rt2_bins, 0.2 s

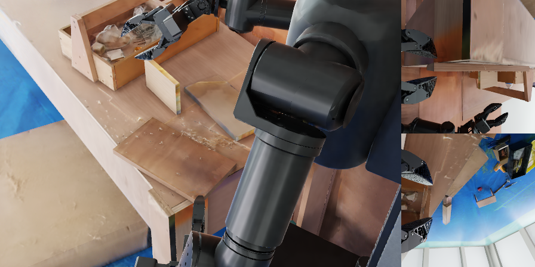R 618 -130 217, 72 38 -58, 63 -2 78, 61. L 258 82 10, 47 -88 -1, 0 -1 100, 34. Camera -168 754 1037, 38 -60 -70, -84 -54 0

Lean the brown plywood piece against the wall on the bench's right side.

0 128 128 128 128 128 128 89 128 128 128 128 128 128 162
